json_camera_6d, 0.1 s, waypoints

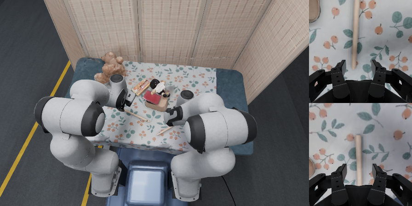R 166 112 1210, -1 48 88, 50 76 -41, 50. L -206 24 1221, -2 48 88, -38 81 -45, 50. Camera 1196, 1 -48 -88
{"right": {"position": [0.166, 0.112, 1.210], "rotation": [0.866, -0.433, 0.250, 0.500, 0.763, -0.410], "gripper": 0.050}, "left": {"position": [-0.206, 0.024, 1.221], "rotation": [0.923, 0.345, -0.169, -0.384, 0.808, -0.447], "gripper": 0.050}}

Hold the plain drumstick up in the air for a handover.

{"right": {"position": [0.167, 0.114, 1.218], "rotation": [0.861, -0.440, 0.256, 0.509, 0.758, -0.408], "gripper": 0.050}, "left": {"position": [-0.199, 0.026, 1.242], "rotation": [0.913, 0.363, -0.184, -0.407, 0.799, -0.442], "gripper": 0.050}}
